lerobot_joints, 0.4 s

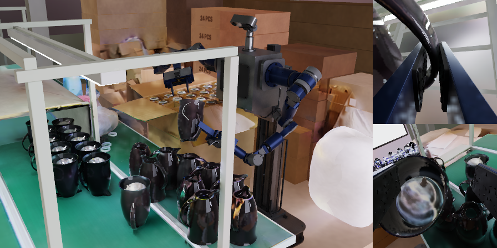R joints -45 30 55 -146 69 46 33, 338 -108 455, 46 83 -31, 81 -54 -23, 68. L joints -54 -125 98 -100 -123 66 3, 359 91 341, 71 -33 62, 12 92 36, 10. Camera 1330 1418 946, -52 -78 -34, -83 56 0
{"right_j1.pos": -45.1, "right_j2.pos": 30.4, "right_j3.pos": 55.1, "right_j4.pos": -146.0, "right_j5.pos": 69.2, "right_j6.pos": 45.8, "right_j7.pos": 33.3, "right_grip.pos": 79, "left_j1.pos": -53.5, "left_j2.pos": -124.9, "left_j3.pos": 97.9, "left_j4.pos": -100.4, "left_j5.pos": -123.1, "left_j6.pos": 65.7, "left_j7.pos": 3.0, "left_grip.pos": 11}

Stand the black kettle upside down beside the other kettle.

{"right_j1.pos": -48.9, "right_j2.pos": 32.0, "right_j3.pos": 55.0, "right_j4.pos": -147.1, "right_j5.pos": 61.8, "right_j6.pos": 45.1, "right_j7.pos": 34.2, "right_grip.pos": 34, "left_j1.pos": -53.5, "left_j2.pos": -124.9, "left_j3.pos": 98.0, "left_j4.pos": -100.4, "left_j5.pos": -123.1, "left_j6.pos": 65.7, "left_j7.pos": 2.7, "left_grip.pos": 0}
